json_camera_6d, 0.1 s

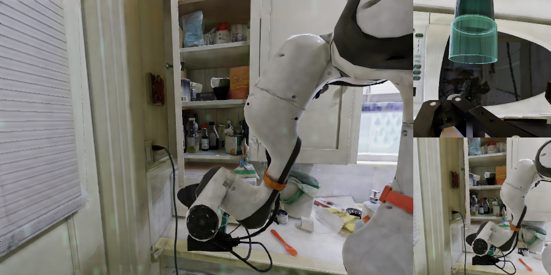R 8 296 646, 5 34 94, -100 2 5, 88. Camera 552, -1 -99 -11
{"arm": {"position": [0.008, 0.296, 0.646], "rotation": [-0.002, 0.939, -0.344, -0.999, 0.017, 0.051], "gripper": 0.088}}

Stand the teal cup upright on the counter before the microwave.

{"arm": {"position": [0.012, 0.292, 0.643], "rotation": [-0.008, 0.941, -0.337, -0.998, 0.014, 0.065], "gripper": 0.088}}
